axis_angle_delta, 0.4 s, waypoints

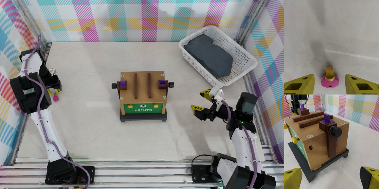R 256 -228 193, 59 78 -21, 80 -60 0, 68. L 406 451 29, -14 -5 -99, 21 -98 2, 36. Camera -159 -6 967, 50 1 -87, -1 -100 -1

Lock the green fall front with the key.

right position: 0.0 0.0 0.0; rotation: 0.53 -0.18 0.83 0.1; gripper: 6.9
left position: 0.2 0.1 -1.0; rotation: 0.88 -0.47 0.04 0.6; gripper: 3.6
